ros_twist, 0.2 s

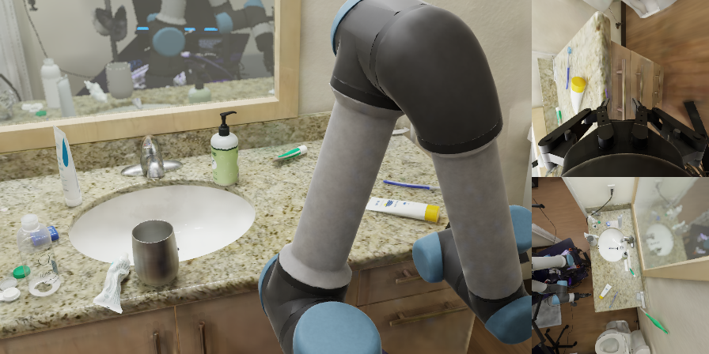R 481 52 -8, 45 50 -74, -39 -63 -66, 45. Camera -489 -312 733, 65 58 -49, 67 -74 0

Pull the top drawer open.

twist: {linear: {x: 0.045, y: 0.012, z: -0.160}, angular: {x: 0.48, y: -0.30, z: 0.04}}
gripper: {position: 0.045}
